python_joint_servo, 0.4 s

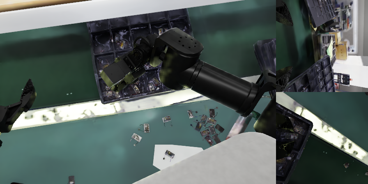R joints -50 -15 64 -78 18 14 65, 472 93 71, 2 50 -87, 84 46 29, 19. L joints 45 71 12 -119 61 -10 12, 482 348 218, 93 -24 -27, -26 -97 -1, 92. Camera 151 50 861, 33 -5 -94, -16 -99 0
right.servo_j([-0.871, -0.265, 1.122, -1.358, 0.322, 0.250, 1.132])
right.gripper.move(0.019)
left.servo_j([0.786, 1.246, 0.208, -2.078, 1.066, -0.178, 0.206])
left.gripper.move(0.092)

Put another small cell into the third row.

right.servo_j([-0.893, -0.270, 1.164, -1.350, 0.288, 0.257, 1.105])
right.gripper.move(0.018)
